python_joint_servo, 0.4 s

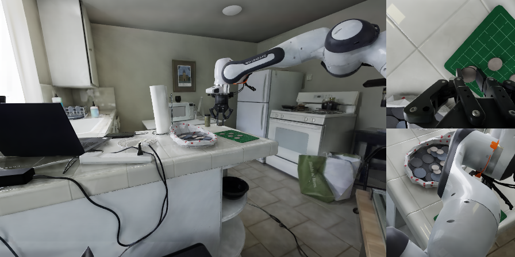R joints -38 42 44 -75 -32 109 -106, 730 -98 65, 5 -3 -100, -92 -39 -3, 28. Camera 230 694 237, 65 -73 -21, -75 -67 -2
arm.servo_j([-0.656, 0.741, 0.773, -1.316, -0.553, 1.904, -1.852])
arm.gripper.move(0.028)

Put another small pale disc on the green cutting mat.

arm.servo_j([-0.668, 0.772, 0.715, -1.284, -0.514, 1.886, -1.710])
arm.gripper.move(0.019)
